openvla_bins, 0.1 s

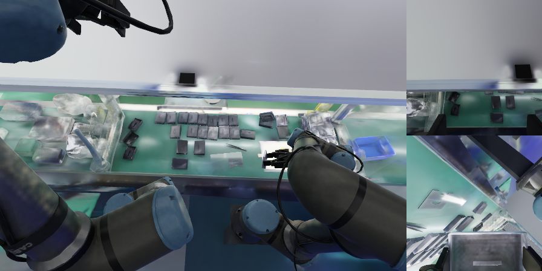R 270 105 943, -91 13 39, -34 30 -89, 78. L -210 -215 444, 0 0 100, 100 5 0, 88. Camera 1023, 1 -49 -87

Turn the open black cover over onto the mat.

131 123 121 119 127 151 196 128 128 128 128 128 128 255
